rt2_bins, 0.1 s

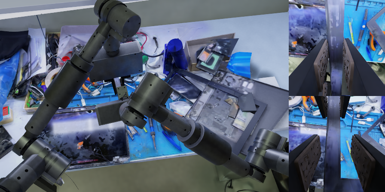R 428 69 207, 57 6 -82, 11 -99 0, 34. L 488 78 200, -9 -1 -100, 10 -99 0, 16. Camera 39 61 912, 50 -7 -86, -14 -99 0

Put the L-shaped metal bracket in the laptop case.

0 128 128 128 128 128 129 255 128 128 128 128 128 128 224
